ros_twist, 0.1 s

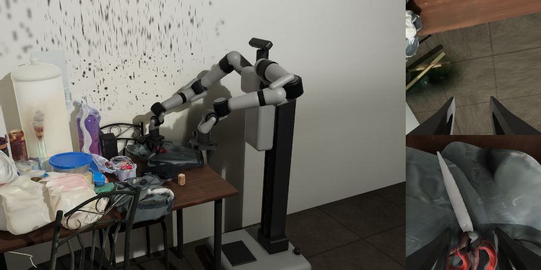R 487 -256 47, 1 0 -100, 52 -85 1, 45. L 410 321 216, 0 0 -100, -100 8 0, 36. Camera 911 1702 867, -32 -88 -34, -94 34 0

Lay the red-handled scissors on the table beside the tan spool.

right_twist: {linear: {x: -0.009, y: 0.002, z: -0.007}, angular: {x: 0.00, y: 0.00, z: 0.00}}
right_gripper: {position: 0.041}
left_twist: {linear: {x: 0.000, y: 0.000, z: 0.000}, angular: {x: 0.00, y: 0.00, z: 0.00}}
left_gripper: {position: 0.037}
